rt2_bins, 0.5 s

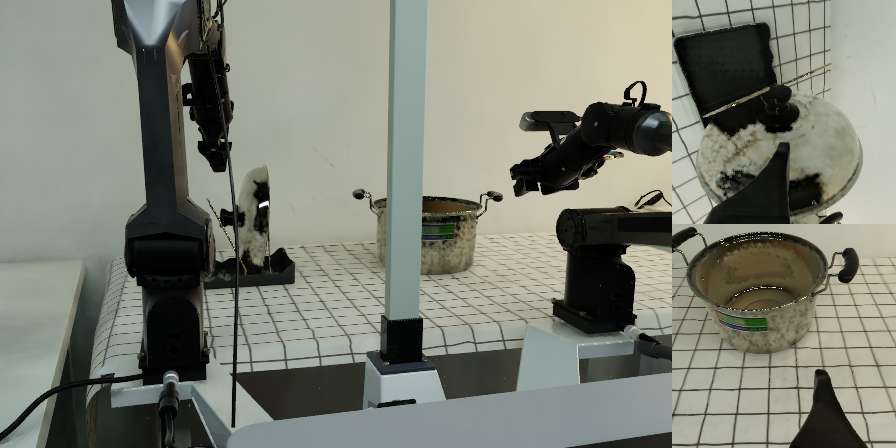R 174 -303 192, 86 -3 -51, -3 -100 0, 44. L 378 206 249, 60 -14 -79, 78 -14 61, 80. Camera -736 299 326, 95 -26 -19, -27 -96 1

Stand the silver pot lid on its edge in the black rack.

1 128 128 128 128 128 128 143 128 128 128 128 128 128 51
